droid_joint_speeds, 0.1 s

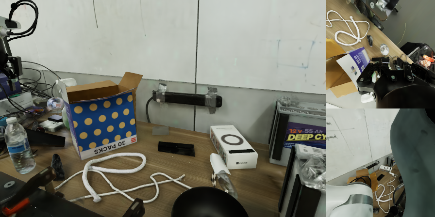R joints 36 12 19 -128 -7 139 18, 302 451 302, -3 0 -100, -67 74 3, 56. Camera 5 -261 448, 83 42 -36, 45 -89 -3

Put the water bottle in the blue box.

[-0.01, 0.06, 0.00, -0.01, -0.02, 0.06, -0.09, 0.33]
